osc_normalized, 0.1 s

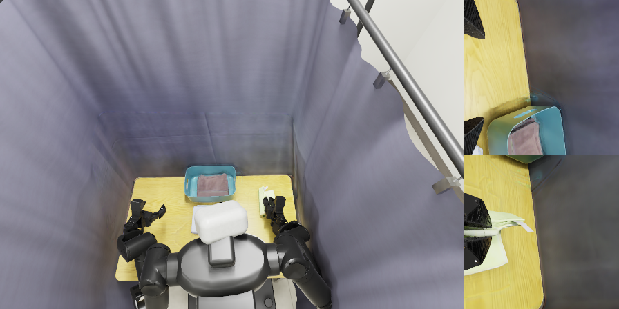R 386 -265 98, 81 2 -58, -9 -98 -16, 9. L 374 344 217, 77 -20 -61, -26 -97 -1, 92. Camera -120 -32 1437, 52 -4 -85, -9 -100 -2

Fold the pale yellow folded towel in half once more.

[-0.009, -0.052, -0.028, 0.012, 0.009, -0.001, 1.00, 0.000, 0.000, 0.000, 0.000, 0.000, 0.000, -1.00]
